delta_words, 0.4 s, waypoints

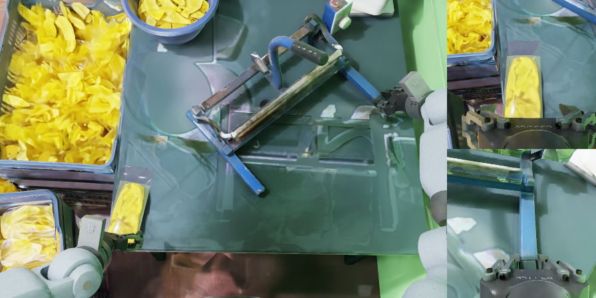R 432 1284 579, -24 85 47, 75 -15 65, 30. L -252 1212 201, 8 89 44, 98 0 -18, 102. Camera 1306, 0 95 32, 100 0 0

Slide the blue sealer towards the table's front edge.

R right 6 down 2 near 16 tipnear 2 cw 2 tipleft 1 close 30 L right 0 open 1
